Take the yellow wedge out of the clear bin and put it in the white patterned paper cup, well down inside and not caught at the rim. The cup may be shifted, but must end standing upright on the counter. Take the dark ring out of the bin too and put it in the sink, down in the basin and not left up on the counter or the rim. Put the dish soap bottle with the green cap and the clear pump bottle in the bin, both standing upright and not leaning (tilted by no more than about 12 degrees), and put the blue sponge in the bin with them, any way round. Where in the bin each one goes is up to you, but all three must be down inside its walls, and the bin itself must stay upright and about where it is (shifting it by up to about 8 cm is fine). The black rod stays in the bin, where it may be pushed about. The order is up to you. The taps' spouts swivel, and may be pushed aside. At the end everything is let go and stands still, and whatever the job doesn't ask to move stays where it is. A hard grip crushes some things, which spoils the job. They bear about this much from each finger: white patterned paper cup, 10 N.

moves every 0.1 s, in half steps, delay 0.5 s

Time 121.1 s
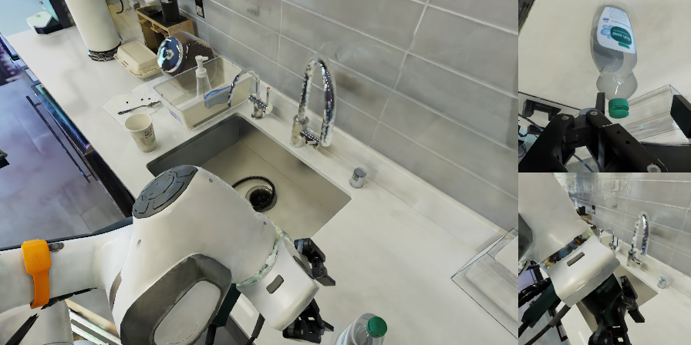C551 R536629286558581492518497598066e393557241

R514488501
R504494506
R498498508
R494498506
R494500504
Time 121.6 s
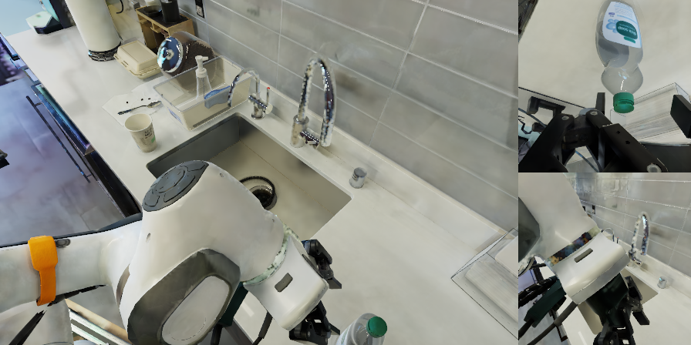C551 R539628284558581489520500598066e395556242

R494500500
R494500498
R494498496
R494498498
R496500498
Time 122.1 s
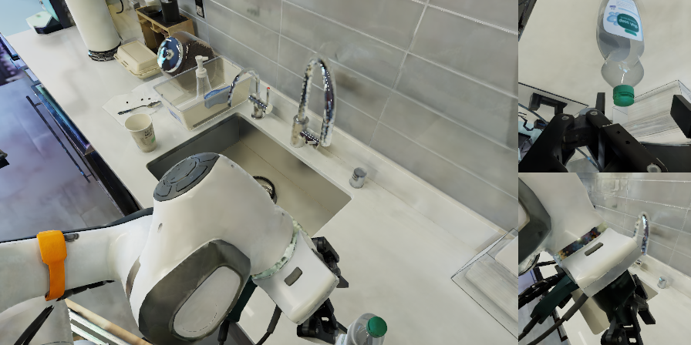C551 R540627285558581488520500598066e397555243

R496502500
R496504500
R496504500
R496504500
hold
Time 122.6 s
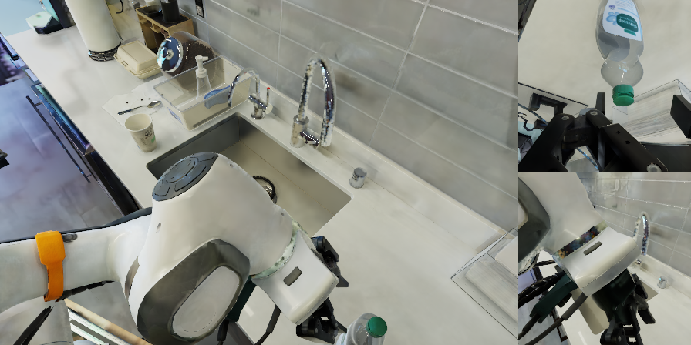C551 R540626285558581488520500598066e397555242

hold
hold
hold
hold
R522514495
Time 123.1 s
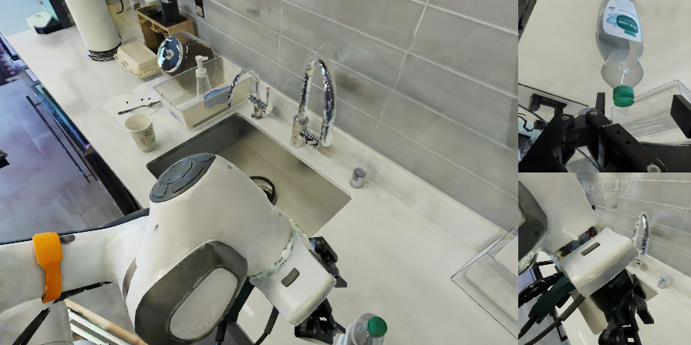C551 R539627285558581488520500598066e397555242

R542528492
R561540488
R571548488
R573544488
R572536490
R566528490
R560520493
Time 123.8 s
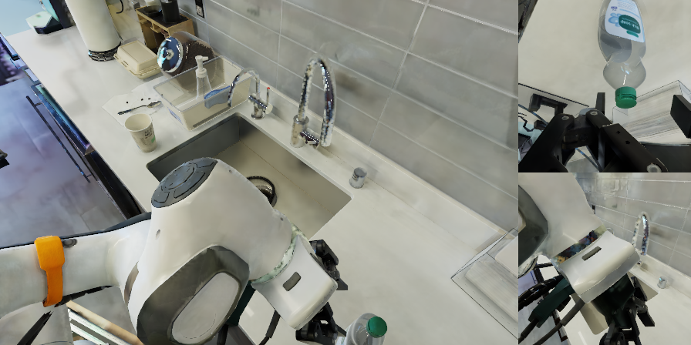C551 R541629284558581489519500598066e399554243

R552516493
R546512493
R542510494
R542510492
R540510492
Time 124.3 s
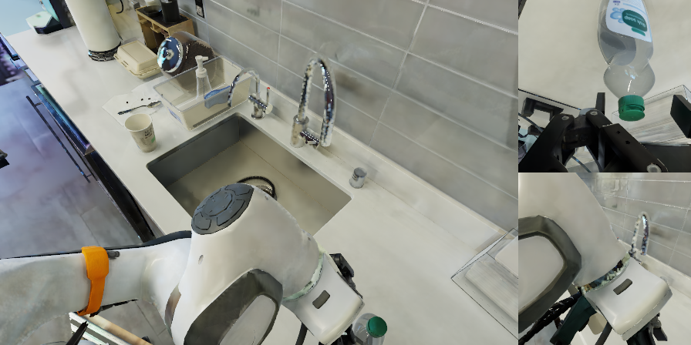C551 R549636282557582489519500598066e408551247

R538508492
R532506494
R528502496
R524500497
R524500497
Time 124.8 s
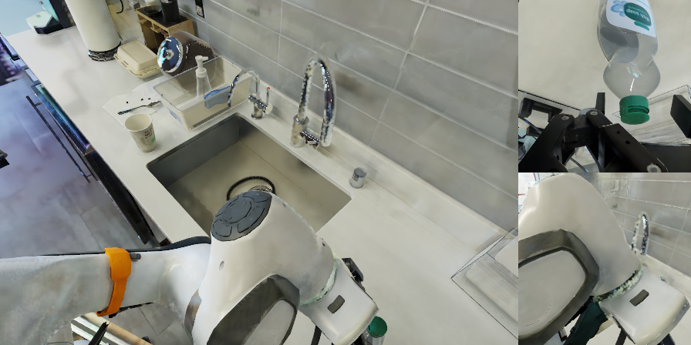C551 R553638281557582489519501598066e413549250

R522498497
R520500497
R514502499
R508500502
hold
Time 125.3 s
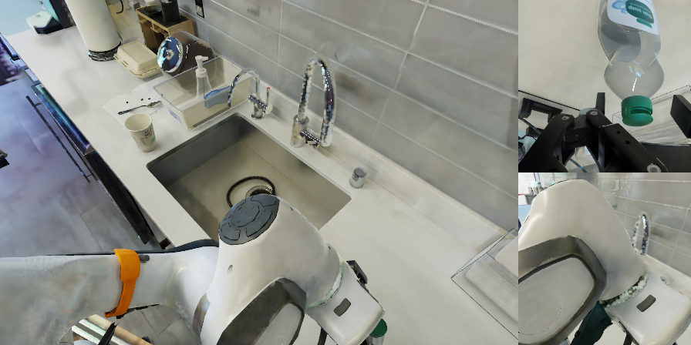C551 R554639281557581489519500598066e415549251

R498498504
R496498502
R496498500
R496498500
R496498498
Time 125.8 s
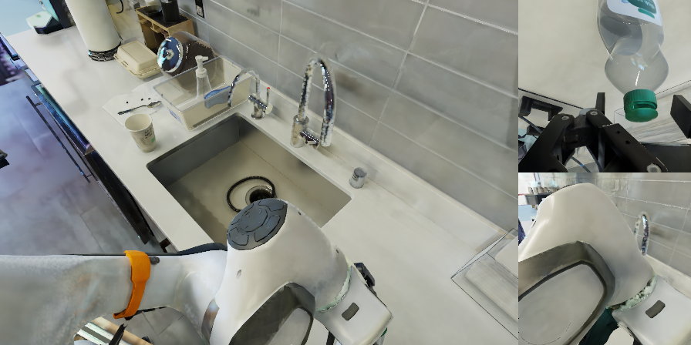C551 R557640281558581488520500598066e417548253

R496498500
R496500498
R496500500
R496500500
R496500500
R496500500
R496500498
R496500498
R496500498
R496500498
R496502498
R496502498
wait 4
R500500500498500500460
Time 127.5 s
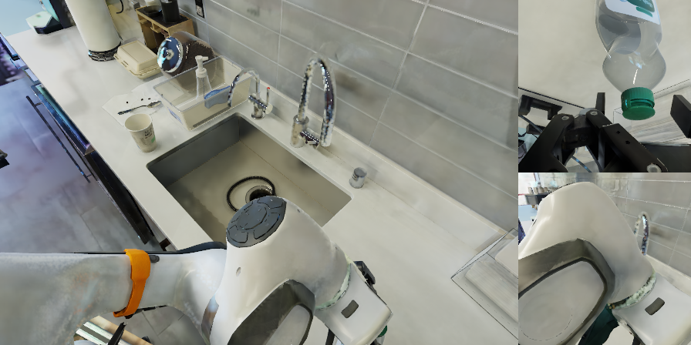C551 R557639281558581489520500598066e417548253

R500500500498500500460
R500500500498500500460
R500500500500500500460
R500500500500500500460
R500500500500500502466
R500500500500500502470
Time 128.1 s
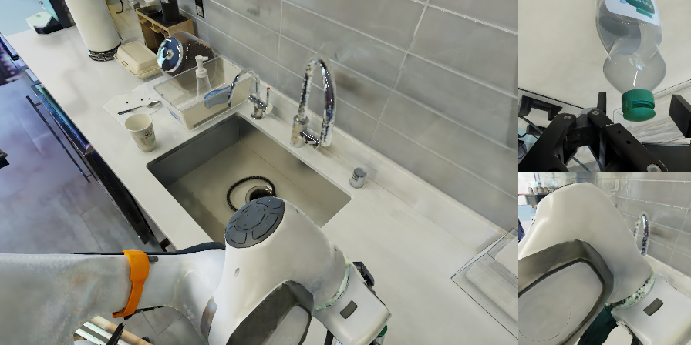C551 R557639281558581489520500598054e417548253

R500500500500500502470
R500500500500500502470
hold
hold
hold
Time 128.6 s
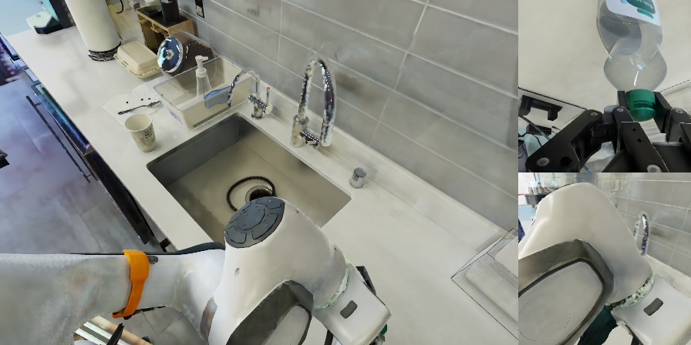C551 R557639281558581488520500598029e417548253

hold
R500472506
R497444512
R483420549500490498490
R469402586500484496490
R460410601502480494490
R458424601502482496490
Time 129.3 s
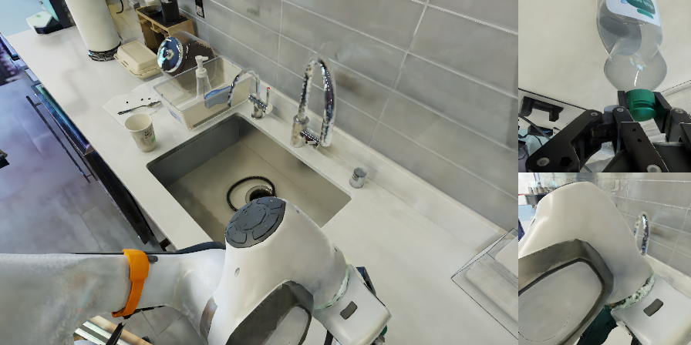C551 R556639280557581488521500598029e415548252

R461438588502482496490
R476456562500488496490
R478458561500488496490
R476458568500488496490
R473454580502486496490
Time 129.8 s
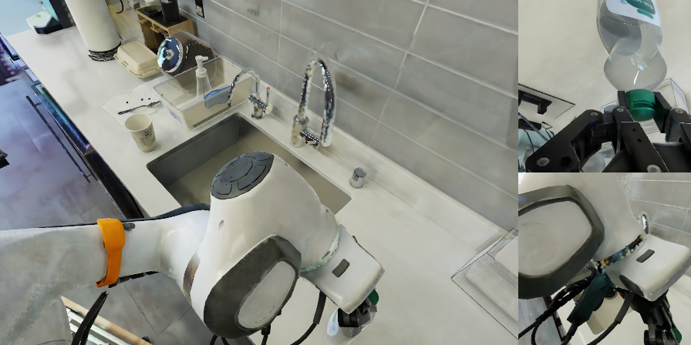C551 R549627295557582493512500599029e410550248

R480458565502488496490
R478458567502490496490
R474458570502490498490
R469456580502488498490
R478460567502490496490
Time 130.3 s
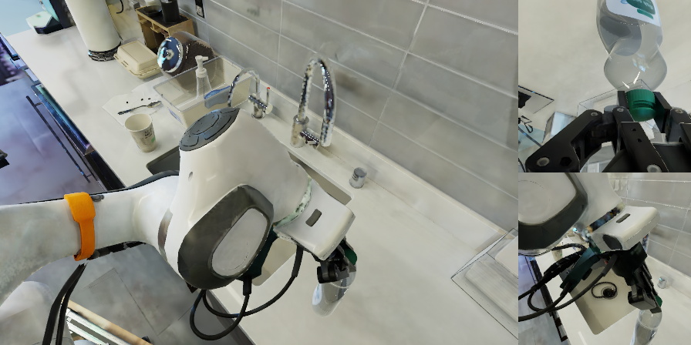C551 R543622306558582496505501600029e408551245

R476460570502488496490
R474462572502488496490
R469462580502484496490
R476464568502488496490
R474466570502486496490
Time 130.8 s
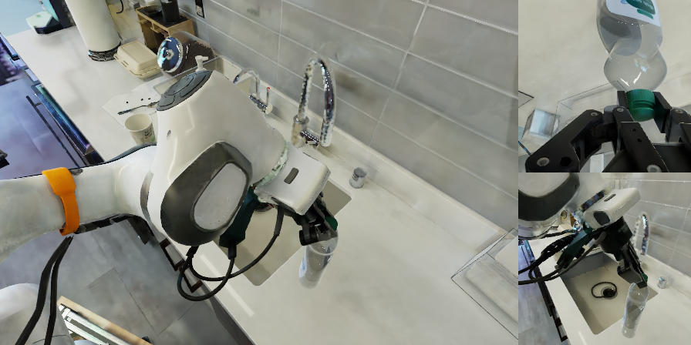C551 R536618319557582501498501600029e407551244

R472466572502484498490
R467464582502480498490
R476468568502484498490
R476468572502484496490
R474470576502484496490
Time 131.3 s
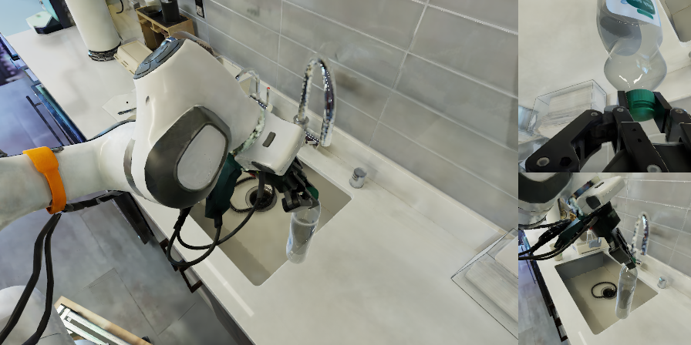C551 R530614332558582506489501599029e408551244

R469470588502482498490
R478474575500486498490
R478474577500484498490
R477474581500484498490
R471474592502482498490
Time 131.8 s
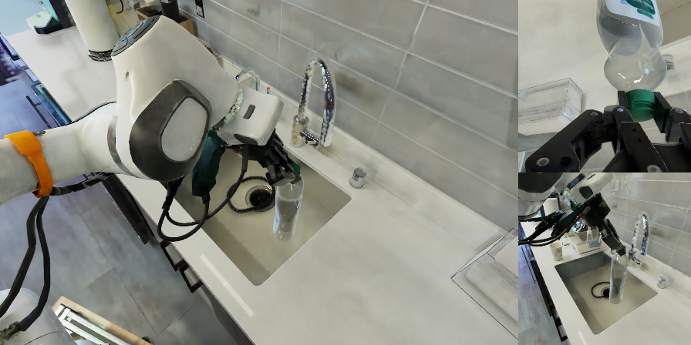C551 R522611343557581512479500598029e409551244

R480476577502486498490
R479476579502486498490
R477476583502484498490
R469472594502482498490
R479474579502486498490
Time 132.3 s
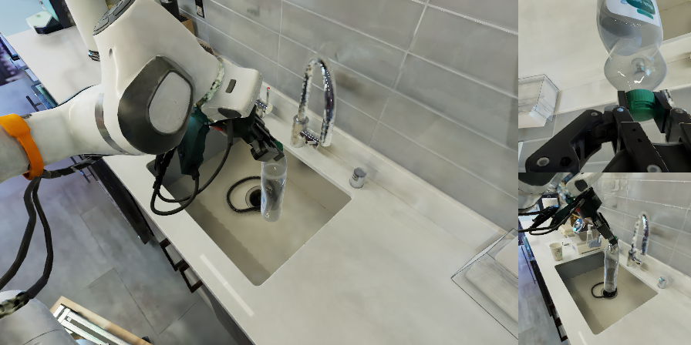C551 R514609356555581518469500595029e411550245

R477474583502486498490
R477476585502484498490
R470474596502482498490
R479476581502486498490
R477476585502486498490
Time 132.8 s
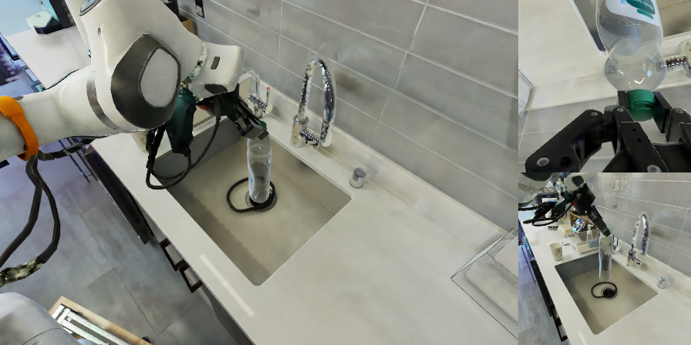C551 R505607370553581524459500591029e414549249

R475474588502484500490
R470472596502482500490
R477474583502486498490
R477476585502486498490
R475476590502484498490
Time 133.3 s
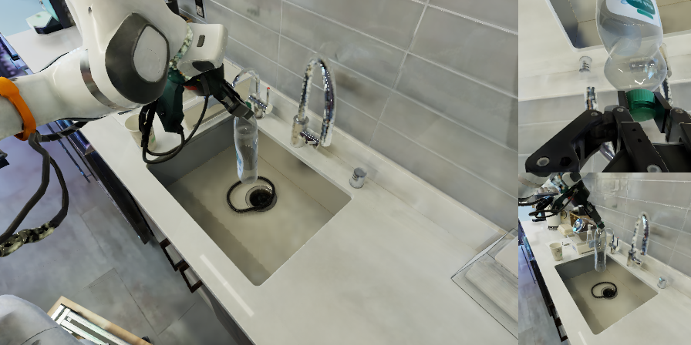C551 R498605382551581528450501587029e417548254

R470474598502482500490
R477476583502486500490
R475476586502486500490
R473476590502484498490
R468476598504482498490
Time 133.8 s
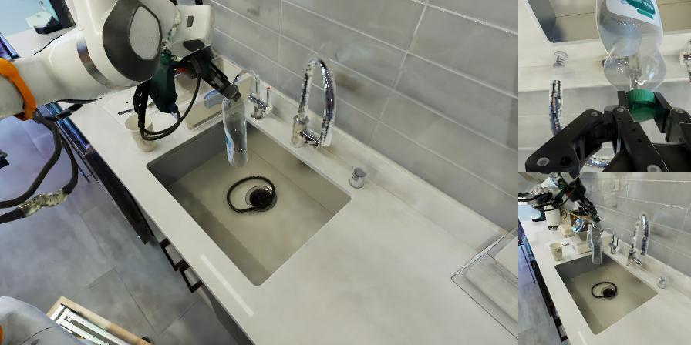C551 R491603394548581533443501582029e420547259

R477478583504486498490
R475480588504486500490
R473480592504484500490
R468478602504482500490
R475480588504486498490
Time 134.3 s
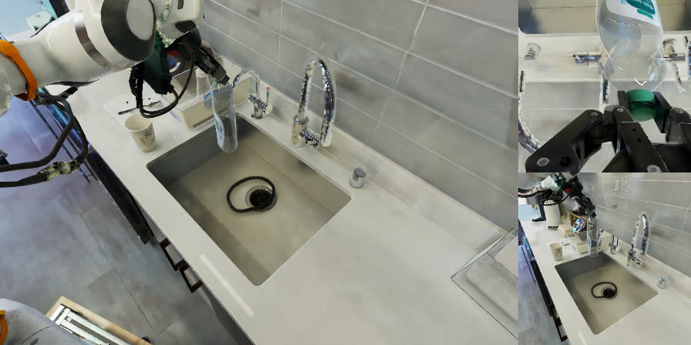C551 R483601407544582537435501576029e423547267

R473482590504484498490
R471484594502484498490
R466482602504482498490
R475484588504486500490
R473486590504484500490
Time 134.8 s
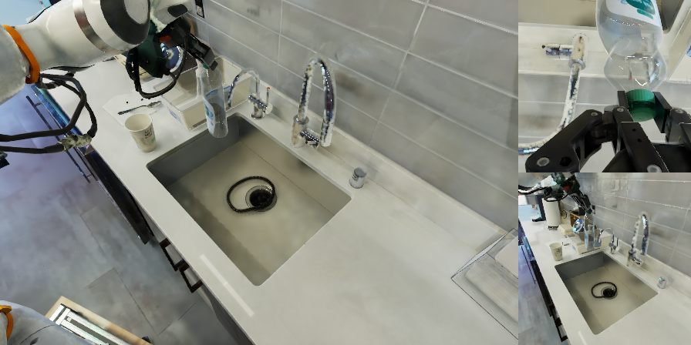C551 R475600419540582542428500569029e426547275

R473488594504482500490
R466486600504480500490
R475486588504484500490
R471490592504484500490
R469490594504484500490
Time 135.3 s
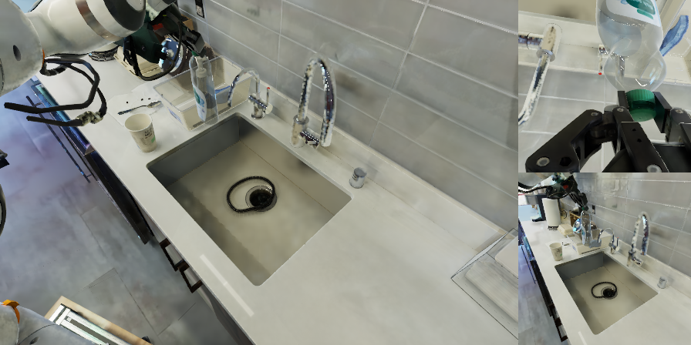C551 R467600432536582545421501561029e428549284

R464492602504482500490
R473490588504484500490
R471494590504484500490
R469494594504482500490
R464496602504480500490
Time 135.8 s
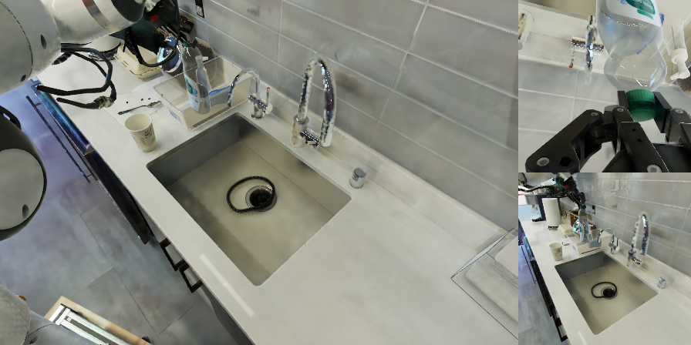C551 R459600444530582549415501552029e430552293

R473494588506484500490
R473496590506484500490
R475496586506486500490
R477494583506486500490
R479494579506488500490
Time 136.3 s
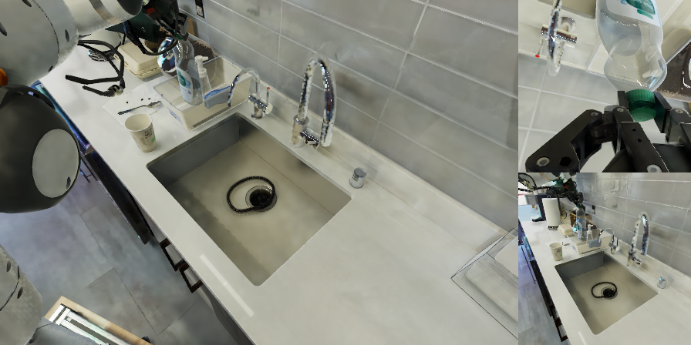C551 R450602456525582551409501542029e432556303

R484492571506490500490
R495488556506494500490
R499486548506494498490
R503486544506494498490
R502486542506496498490
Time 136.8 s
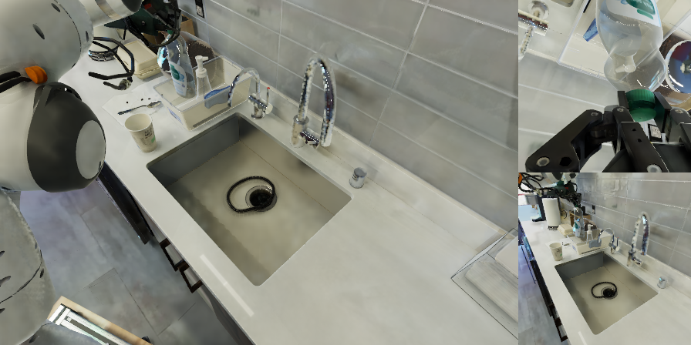C551 R443604468519582554406500533029e433562313

R500488540506496498490
R500488540506496500490
R500488540506496500490
R502488538506496498490
R506488534506498498490
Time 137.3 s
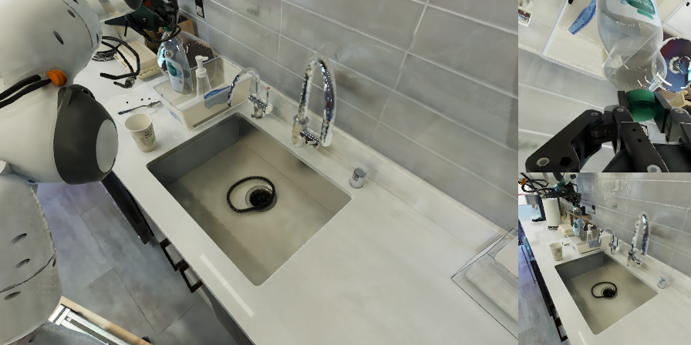C551 R440605473517582554404500529029e433567318

R508488530
R510486525
R511484521506500498490
R513484519506500498490
R513484519506500498490
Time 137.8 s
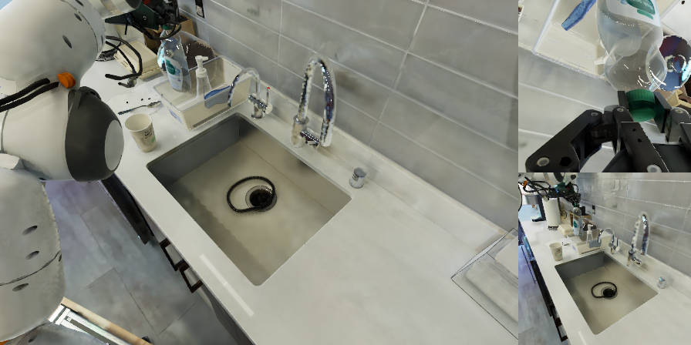C551 R438605476515582555404500527029e433569321

R513488517
R509494514
R507498510
R502500504
hold
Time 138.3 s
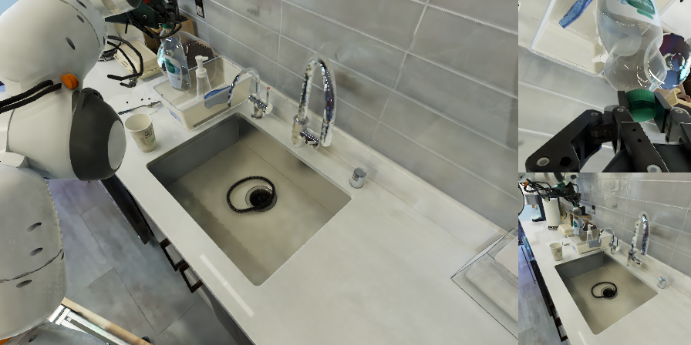C551 R438604477515582555404500526029e433571323

hold
hold
hold
hold
hold
